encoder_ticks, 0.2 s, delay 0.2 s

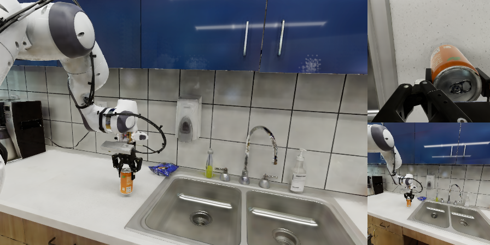R joints 12 37 -5 -103 6 140 2, 642 88 92, -2 1 -100, 1 100 1, 58. Camera -95 -365 516, 95 26 -19, 27 -96 4
2189,2472,1992,872,2112,3635,2073,58

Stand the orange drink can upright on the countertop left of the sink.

2192,2491,1992,863,2113,3671,2079,18
